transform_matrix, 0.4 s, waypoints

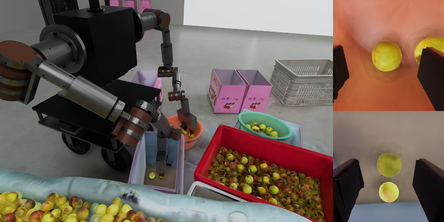R 411 -80 73, -1 0 -100, 35 -94 0, 45. L 428 288 77, 14 10 -98, -86 51 -7, 56. Base. Camera 742 -724 952, -35 75 -56, 90 43 0
right matrix: 0.938 0.345 -0.008 0.411 0.345 -0.939 -0.002 -0.080 -0.008 0.000 -1.000 0.073; gripper: 0.045
left matrix: -0.491 -0.860 0.140 0.428 -0.857 0.506 0.101 0.288 -0.158 -0.071 -0.985 0.077; gripper: 0.056
base: 0.000 0.000 0.000

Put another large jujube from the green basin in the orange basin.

right matrix: 0.937 0.350 -0.005 0.415 0.350 -0.937 -0.005 -0.082 -0.007 0.003 -1.000 0.197
left matrix: -0.399 -0.908 0.126 0.465 -0.910 0.409 0.066 0.295 -0.112 -0.089 -0.990 0.181; gripper: 0.054
